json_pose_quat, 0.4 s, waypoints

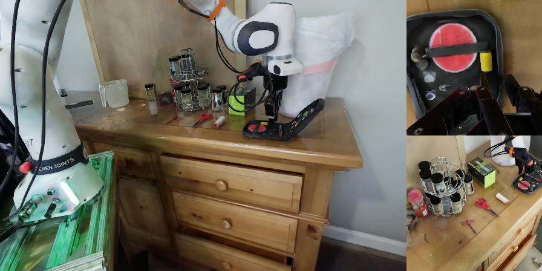R 651 2 26, 2 5 -100, 77 64 5, 27. Camera 219 -593 335, 25 86 -44, 94 -33 -10
{"arm": {"position": [0.651, 0.002, 0.026], "rotation": [0.000, 0.423, 0.906, 0.027], "gripper": 0.027}}

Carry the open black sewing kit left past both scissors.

{"arm": {"position": [0.660, 0.002, 0.022], "rotation": [0.012, 0.426, 0.904, 0.031], "gripper": 0.000}}
